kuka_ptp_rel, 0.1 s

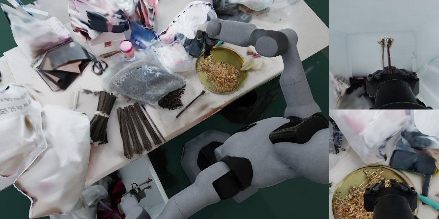R joints -132 -84 42 57 107 -37 -44, 610 -210 50, 0 -1 -100, 76 -65 1, 17. L joints 66 -5 43 -70 4 -15 9, 67 649 -213, -1 -1 -100, -100 5 1, 8. Camera 192 348 1218, 20 -12 -97, -51 -86 0

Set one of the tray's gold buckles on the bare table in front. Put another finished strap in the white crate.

L: PTP_REL {A1 -0.75, A2 -4.38, A3 -0.15, A4 5.27, A5 1.27, A6 -1.04, A7 0.04}
L: GRIP(0.0)
